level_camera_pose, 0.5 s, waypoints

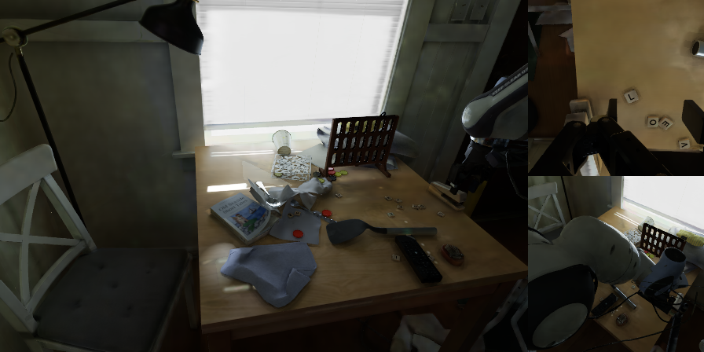R 626 516 781, -1 100 3, -98 -1 -20, 64. Camera 646, 2 53 85, 100 -3 0
R657629445499600503402499480064

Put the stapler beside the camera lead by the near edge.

R668631472499600500405500469064
